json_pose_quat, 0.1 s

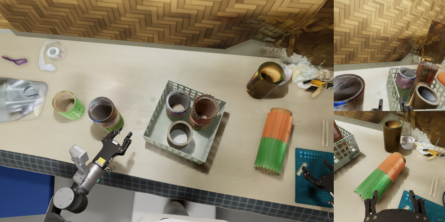R 259 -434 188, 76 29 -58, 36 -93 0, 70. L 310 223 199, 87 -45 -22, -41 -89 20, 38. Camera 173 61 1010, 27 3 -96, 10 -100 0
{"right": {"position": [0.259, -0.434, 0.188], "rotation": [0.084, -0.874, -0.161, -0.451], "gripper": 0.070}, "left": {"position": [0.310, 0.223, 0.199], "rotation": [0.210, 0.775, -0.104, 0.586], "gripper": 0.038}}

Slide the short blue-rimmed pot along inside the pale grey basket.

{"left": {"position": [0.342, 0.168, 0.201], "rotation": [0.267, 0.765, -0.139, 0.570], "gripper": 0.036}}
